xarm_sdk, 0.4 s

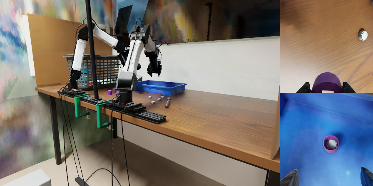R 542 -26 120, 59 31 -75, 39 -92 -7, 54. L 323 11 123, 3 -55 -84, -22 -82 53, 26. Camera -519 -792 242, 74 64 -20, 66 -75 0
right.set_servo_cartesian([541.6, -25.8, 120.4, -174.9, -41.4, 19.8])
right.set_gripper_position(465)
left.set_servo_cartesian([322.9, 11.0, 122.9, 147.5, -8.2, -9.9])
left.set_gripper_position(229)

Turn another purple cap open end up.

right.set_servo_cartesian([478.3, -44.0, 162.8, -153.9, -46.2, 5.9])
right.set_gripper_position(470)
left.set_servo_cartesian([342.0, -4.3, 182.4, 128.9, 3.2, -0.1])
left.set_gripper_position(176)
